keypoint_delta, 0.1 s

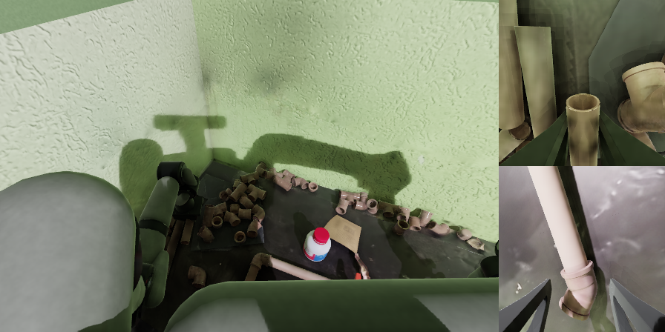R 521 648 95, 26 88 -39, -85 40 34, 54. L -206 658 405, -1 100 7, 100 1 -3, 25. Base. Camera 694, -1 71 70, 100 1 0

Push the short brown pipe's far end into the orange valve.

R510475506509497502504503507 L506465496481495535530496533
